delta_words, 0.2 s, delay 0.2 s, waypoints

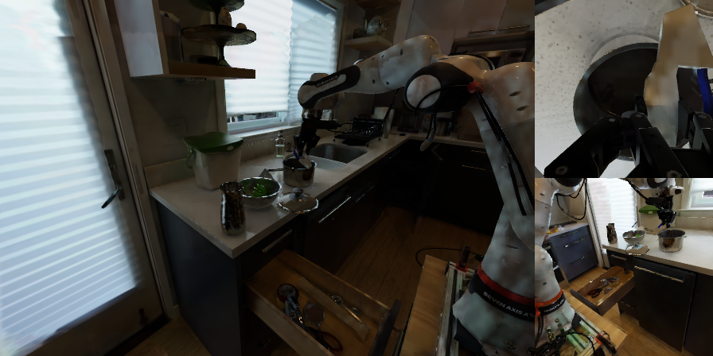R 175 279 989, -11 99 8, -90 -7 -43, 32. Camera 443, 0 38 93, 100 -1 0

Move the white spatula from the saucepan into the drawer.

R right 24 down 14 near 79 tipnear 1 ccw 3 tipright 1 close 32
